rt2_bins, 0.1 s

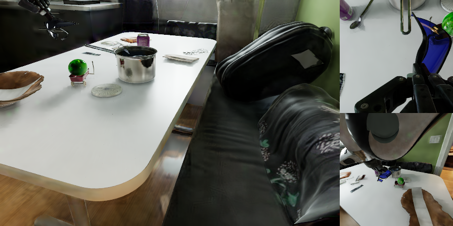R 634 389 216, 42 -38 -82, -86 -46 -22, 6. Camera 261 -506 314, 67 55 -50, 64 -76 3

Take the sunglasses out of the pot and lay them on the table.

0 125 132 120 133 119 118 255
